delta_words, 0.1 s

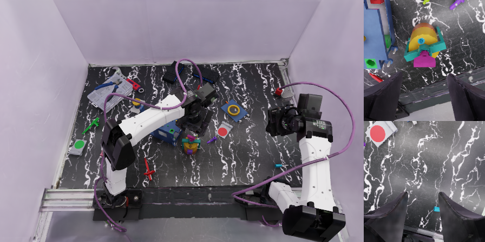R 343 757 408, -17 77 62, 97 0 26, 42. L 30 790 409, 12 96 23, 91 -1 -42, 59. Camera 962, -1 87 50, 100 1 0

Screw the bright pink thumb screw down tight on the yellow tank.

R right 0 tipaway 0 open 1 L left 2 up 3 near 4 tipnear 1 tipleft 1 open 1
